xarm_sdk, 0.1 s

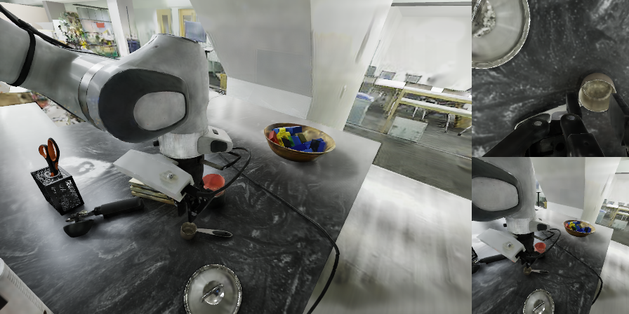R 533 -59 121, -4 -2 -100, -2 100 -2, 27. Camera 308 -288 474, 76 39 -52, 51 -86 9
arm.set_servo_cartesian([533.0, -59.4, 120.8, -178.9, -2.2, -178.7])
arm.set_gripper_position(265)

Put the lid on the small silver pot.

arm.set_servo_cartesian([497.1, -130.9, 99.3, -180.1, 0.0, -195.4])
arm.set_gripper_position(274)
